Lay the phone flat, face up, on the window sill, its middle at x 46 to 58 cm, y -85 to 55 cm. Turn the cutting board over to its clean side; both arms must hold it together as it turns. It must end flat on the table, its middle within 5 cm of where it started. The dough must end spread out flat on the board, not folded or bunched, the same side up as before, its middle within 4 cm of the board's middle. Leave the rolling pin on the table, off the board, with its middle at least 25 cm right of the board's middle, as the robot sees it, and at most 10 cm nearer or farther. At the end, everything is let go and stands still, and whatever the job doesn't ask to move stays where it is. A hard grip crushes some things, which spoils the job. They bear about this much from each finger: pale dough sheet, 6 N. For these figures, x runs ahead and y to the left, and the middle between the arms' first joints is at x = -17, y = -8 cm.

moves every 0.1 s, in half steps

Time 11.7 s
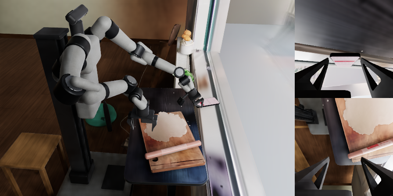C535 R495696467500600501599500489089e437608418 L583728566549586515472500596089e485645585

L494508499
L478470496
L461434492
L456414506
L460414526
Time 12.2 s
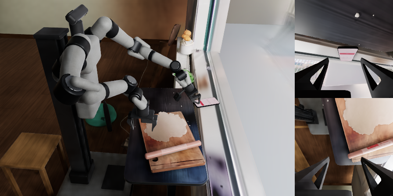C535 R495696467500600501599500489089e437608418 L576716562549586512473501596089e480641595

L479444528
L493482515
L496504504
L494508503
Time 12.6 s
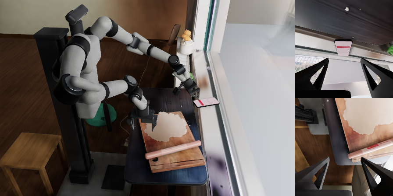C535 R495696467500600501599500489089e437608418 L575710565550585514472501596089e478637600

L494508503
L494506503
L496504500
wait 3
R504500500e500500500
R516500500499496494500e502502502
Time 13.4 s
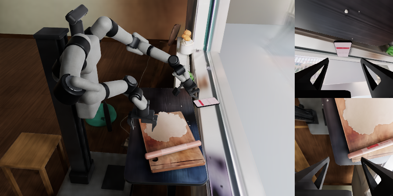C535 R496697467500600501599500489089e438608418 L575710565549586514472500596089e478638600

R534500501499490488500e506502501
R555500502498484482500e510504503
R571498503498480476500e515506505
R581496506497476470500e517508506
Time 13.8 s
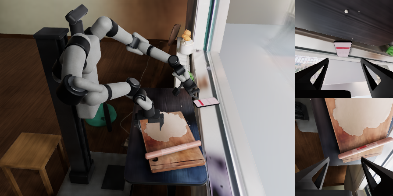C535 R507697467513599500599487500089e440609419 L575710565549586514472500596089e478638600

R591494509497472468500e521508506
R596492512495466466500e525510510
R598488518492462465500e527510511
R597486526492458465500e529512513
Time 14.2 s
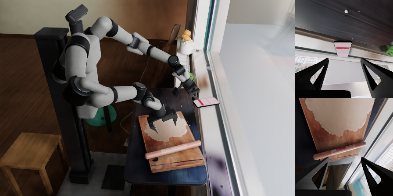C535 R526695468536593501590465525089e444611421 L575710565549586514472500596089e478638600

R592484531491454467500e531512513
R586484535489450467500e532510515
R578488540489448469500e534510517
R569492543487446473500e534510521
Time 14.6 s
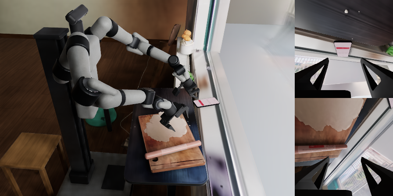C535 R543693474553584510566451557089e451613424 L575710565549586514472500596089e478638600

R551500543486444479500e534510521
R538506542482442484500e534508523
R528516535481442488500e535506525
R517522528481444492500e535506527
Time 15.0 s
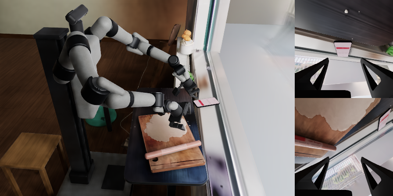C535 R551696481555581522532455583089e457615428 L575710565549586514472500596089e478638600

R504530520480446498500e535506527
R493538509477448506500e533506529
R486542497475452511500e533504529
R480540486477456514500e531502529
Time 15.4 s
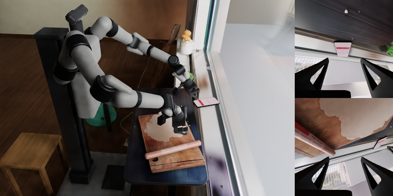C535 R549704480542587526502471596089e464616433 L575710565549586514472500596089e478638600

R475536476476460519500e529500529
R470534467476466521500e527500527
R470528463476470523500e525500528
R469522457476476523500e523500526
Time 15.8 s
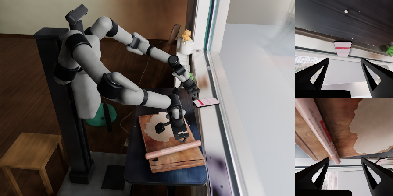C535 R542712472522596517483487598089e469616439 L575710565549586514472500596089e478638600

R471514455478480522500e519500524
R473508456482484522500e518498522
R476504460484488520500e516498520
R481500468486492516500e512498517
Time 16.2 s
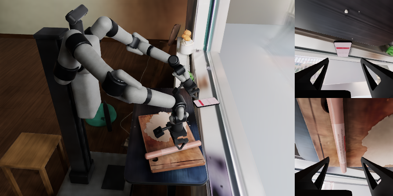C535 R537713462506600505475496597089e472616443 L575710565549586514472500596089e478638600

R483498474487494513500e510498515
R486498481491496511500e507500511
R491498489495496507500e505500508
Re502500504
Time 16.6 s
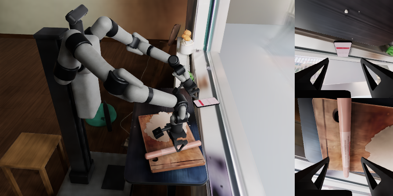C535 R534713459500600500473500596089e473616445 L575710565549586514472500596089e478638600

hold
hold
hold
hold
R500520502500498500472
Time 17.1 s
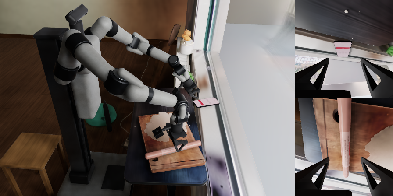C535 R534713458500600499472501596083e473617445 L575710565549586514472500596089e478638600

R500542502500498500472
R496554504500498500477
R495556509502500502494
R501532506502500500460
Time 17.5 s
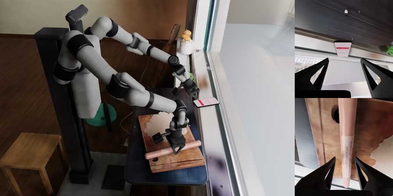C535 R533722458499600498471501596047e475621447 L575710565549586514472500596089e478638600

R505510506502500500460
R503502506502500500460
R504500502502502498472
R504498504502502498472
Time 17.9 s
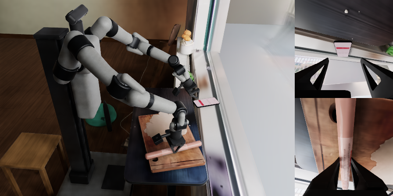C535 R533723458498600499471500596029e475622447 L575710565549586514472500596089e478638600

R504498504502500498472
R501460490
R499420472
R505432469
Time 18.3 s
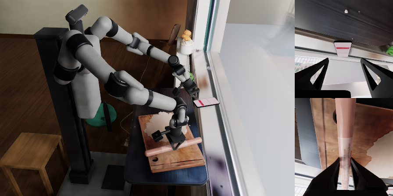C535 R534715456500600500470500595029e473618445 L575710565549586514472500596089e478638600

R506468479
R494500501
R490506505
R494502503
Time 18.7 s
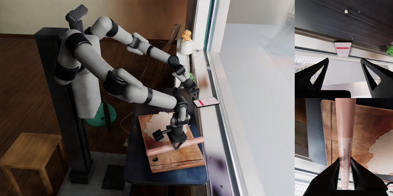C535 R534713454500600499471501596028e472616444 L575710565549586514472500596089e478638600

R496500502
hold
hold
hold
R501500488500504500490e498504496
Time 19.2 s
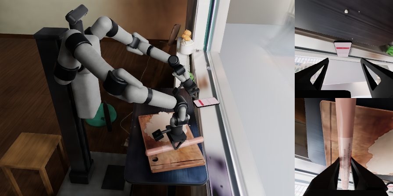C535 R534713455500600500471500596028e472616443 L575710565549586514472500596089e478638600

R502506456502514500490e490516481
R497516410504526500490e478532462
R480526359500536500490e464540447
R455534334496540504490e458540444
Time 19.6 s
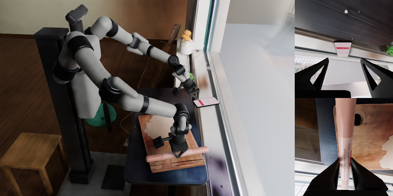C535 R534714438502600502488498599028e468621437 L575710565549586514472500596089e478638600

R447530351495536507490e461534454
R458522402496524504490e473522471
R480512458498510502490e489510487
R497504492
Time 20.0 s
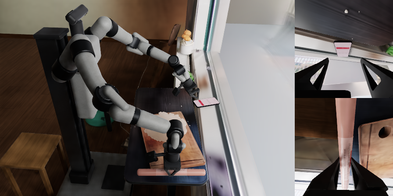C535 R527718421499600499502501600028e463625431 L575710565549586514472500596089e478638600

hold
hold
hold
hold
hold
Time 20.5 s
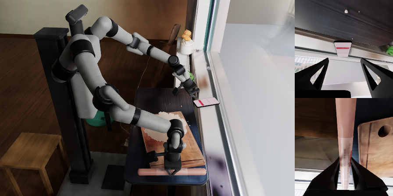C535 R527718421499600500502500600028e464626432 L575710565549586514472500596089e478638600

hold
R500518500
R500534500
R498546502
R496550504
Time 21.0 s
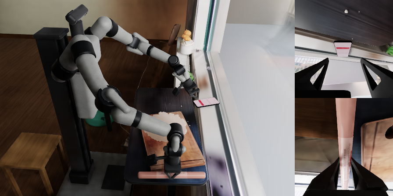C535 R527724420499600499502501600028e465629434 L575710565549586514472500596089e478638600

R500536504
R500526504
R506510503500498498517
R504504502500500498517
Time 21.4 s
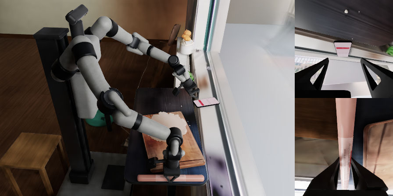C535 R526728421498600499502501600035e466632435 L575710565549586514472500596089e478638600

R502502500500500498516
R502500500
hold
hold
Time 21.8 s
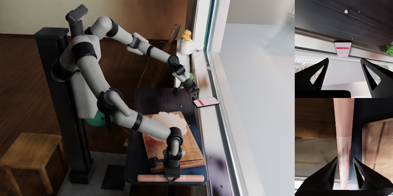C535 R527728421499600500502500600044e466631435 L575710565549586514472500596089e478638600

hold
R502464500500500500505
R504428502500500500505
R527410507498500500540
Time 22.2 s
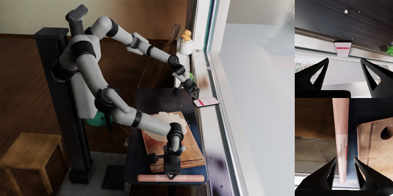C535 R527720422499600501502499600055e465628433 L575710565549586514472500596089e478638600

R546414513498500498540
R532454517500500498526
R513486513500498500506
R494506501
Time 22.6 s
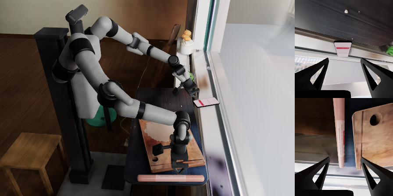C535 R534711424501600500501500600087e467623435 L575710565549586514472500596089e478638600

R492506497
R494504501
R496502500
R496502500
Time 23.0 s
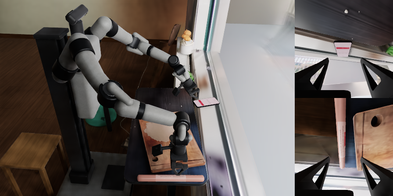C535 R533711424500600499502501600087e467623435 L575710565549586514472500596089e478638600

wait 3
R504502504500500498500e500500502
R519506510499502492500e504502504
R542510522498506484500e509504509
R566512532498510478500e514508517
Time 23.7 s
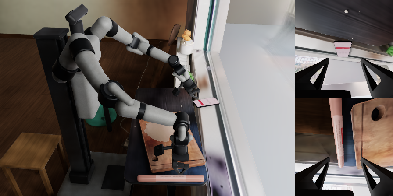C535 R538713426506600499504501600087e468624436 L575710565549586514472500596089e478638600

R580512540497514474500e516510520
R591508545497522470500e518510522
R591506543495530470500e517508524
R582504538495538474500e519508526
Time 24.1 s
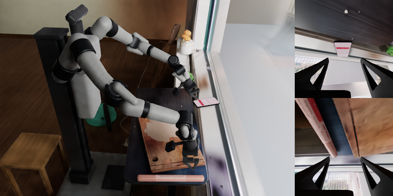C535 R555715434525597493522501597087e472626440 L575710565549586514472500596089e478638600

R572502531494544481500e519508526
R557500526495548486500e517508528
R543500524497550492500e517506526
R524502518500550498500e515506525
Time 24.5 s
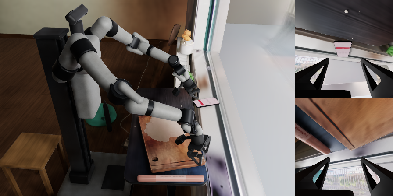C535 R565716439529594481554500584087e475628446 L575710565549586514472500596089e478638600

R509504513500546504500e512504523
R499506512501538508500e512504521
R497504510501530508500e508502515
R499500508500518504500e505500510
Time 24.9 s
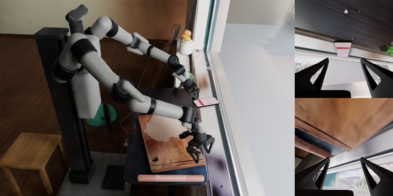C535 R565717442519595476572503569087e477629449 L575710565549586514472500596089e478638600

R500498502500508500500e502498502
R498498496
R500496496
R502496496
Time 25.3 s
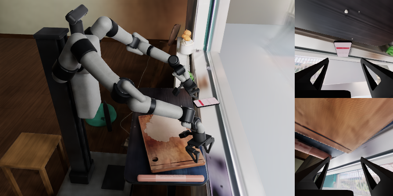C535 R565718443519595476573503568087e477629450 L575710565549586514472500596089e478638600

R502496496
R502496496
R502496496
R502496498
R502496498
hold
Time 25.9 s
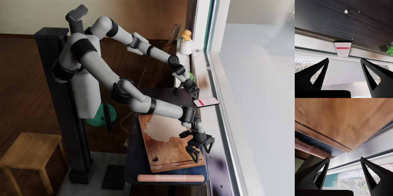C535 R565718442518595476574503568087e477629450 L575710565549586514472500596089e478638600

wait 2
L500500498498498500500e500500500
L499502490494494501500e502500498
L496504480488486503500e505496493
L493504471485480508500e509494489
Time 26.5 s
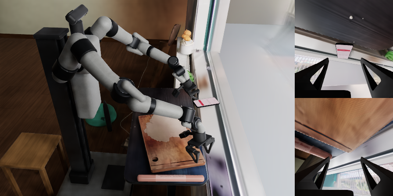C535 R565718442518595476574503568087e477629449 L573712563546588513465505594089e478637600

L494498462481476510500e513492485
L492494459477470512500e514488484
L484500457476466519500e514486482
L478506460476462523500e516486480
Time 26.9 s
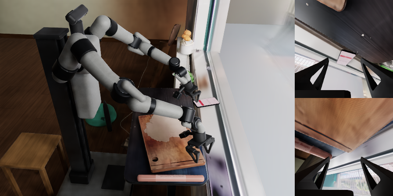C535 R565718442518595476574503567087e477629449 L570714555533594507444514582089e481635597

L472506461479460526500e516484478
L466504459481460528500e516484478
L460502460483462532500e516482478
L456502462485462534500e516482478
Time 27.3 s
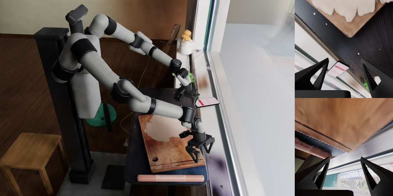C535 R565718442518595476574503567087e477629449 L561716547510600500421508560089e484633593

L454502466487464533500e514484478
L455500468491468531500e512484481
L457498472493472529500e510486483
L465494475494478525500e509488485
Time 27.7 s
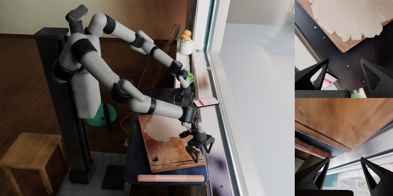C535 R565718442518595476574503567087e477629449 L551717541488599493409492541089e486630589

L474492483496484519500e507490489
L487494489497490510500e503494494
L495496494e502496496
hold
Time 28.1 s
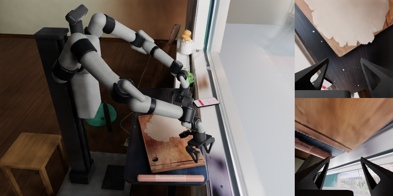C535 R565718442518595476574503567087e477629449 L547717539481598490408486536089e486629588

L502496500
L504496500
L504496500
L504498500
hold
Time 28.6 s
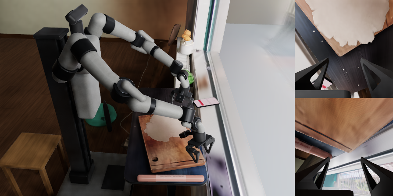C535 R565718442518595476574503567087e477629450 L548716539481598490408486536089e486629588

hold
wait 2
R500524502500502500500 L498524496
R500548502500504500500 L493546491
R494562505 L491558491
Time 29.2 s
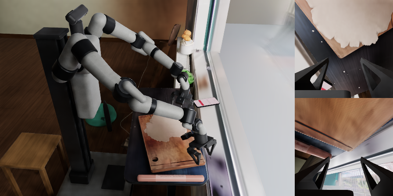C535 R566721440519595474576503565087e479631452 L548721538482598490407486535089e487631586

R487568513 L491556495
R493540513 L496534498
R493520511 L498512496
R489508513 L495502494
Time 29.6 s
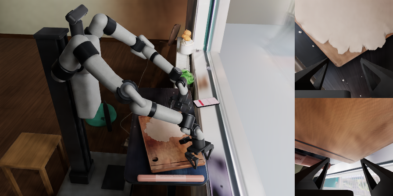C535 R564728442517595474576504565087e479635455 L546727538480598491408485535089e486635585

R483504512 L492500497
R483500508 L485500495
R481500508 L484502502
R477504508 L484506502
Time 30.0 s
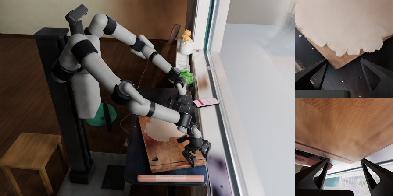C535 R562727443520595475576502565087e477632451 L544727537481598490408486536089e486635586

R473506511 L484508500
R465510512505500510500 L478508502
R457514510511500513500 L477504506
R453518513514500515500 L475504509
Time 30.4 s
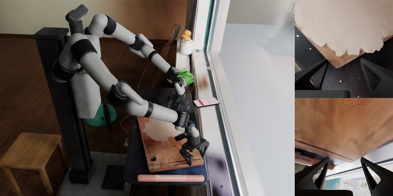C535 R559725445517596478577500564088e474630446 L542727538483598490407488536089e485634588

R451520515514500517500 L475506509500504502500
R447522511512502519500 L473506511
R445524512512500519500 L471506511
R447526511514500519500 L469506511
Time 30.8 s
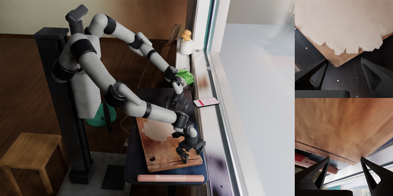C535 R553725447510599487578500562088e472629443 L540726539484598490408489537090e484633591

R445526510516502520500 L467508511501504506500
R445526510518502520500 L465510512501504506500
R446526507518502520500 L465510514503504506500
R500500500500500500500 L500500500500500500500
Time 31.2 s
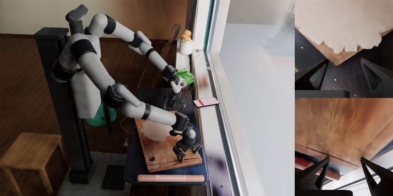C535 R548725449502600497579500561088e472629442 L538726541484598491408489538091e483631593

R500500500500500500500 L500500500
R506494499494498497500
R504494500494498497500 L494502501
R499498506 L496502500
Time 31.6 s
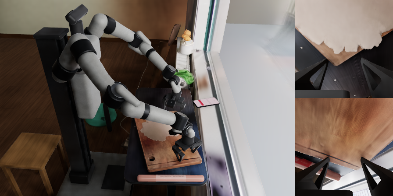C535 R548724450502600496579501562088e471629441 L538726541484598491408489538090e483631593

L496502500
R509492493 L508490495
R519480490 L517480490
R515450488 L514450495
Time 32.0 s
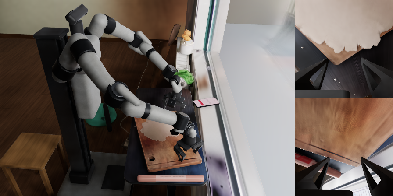C535 R549721448502600496580501560088e472628442 L538724540482598491408487537090e483631593

R506426499 L510422495
R502446502 L510440499
R501480490 L509476507
R493508493 L499502506
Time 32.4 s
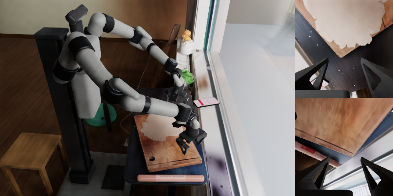C535 R551711449503600496579500562088e471622440 L540714539484598490408490538090e483625594

R490512497 L497506506
R494510497 L498504504
R496506498
R496506500
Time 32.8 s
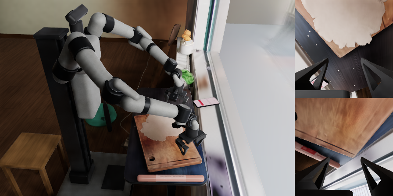C535 R551712449503600496579500561088e471623440 L540714539484598490408489538090e483626594

R498504498
hold
hold
hold
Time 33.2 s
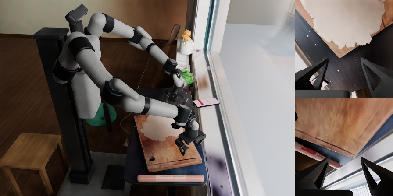C535 R550713448502600496579501561088e471623440 L540714539484598490408489538090e483626594

hold
R508502501500498498500e502504504
R525506506495494494500e514512519
R540514516491488493500e526522536
R545518532491482493500e533528547
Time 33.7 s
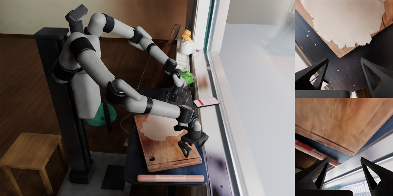C535 R555714447505599490576503565088e473625443 L540715539484598490408489538090e483626594

R536522539493484495500e529528545
R521520530498490498500e519520532
R508510517e510510517
R505502510
